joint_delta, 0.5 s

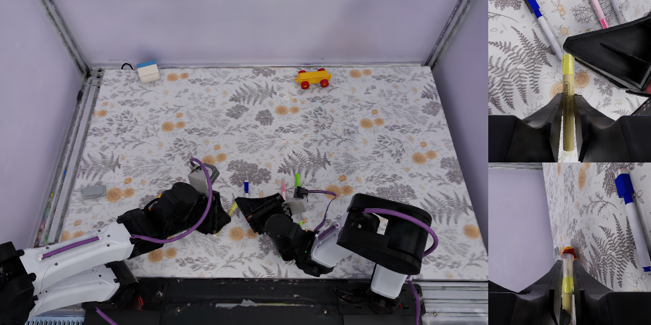R joints 66 100 21 59 37 92, 220 24 83, 85 46 -26, -14 -27 -95, 12. L joints -51 58 23 -2 -1 -31, 176 68 92, 53 -61 -59, -47 -79 40, 10. Camera -180 -15 978, 50 4 -87, 2 -100 -3

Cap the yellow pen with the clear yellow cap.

R502500504492507502488 L502501507476505503516
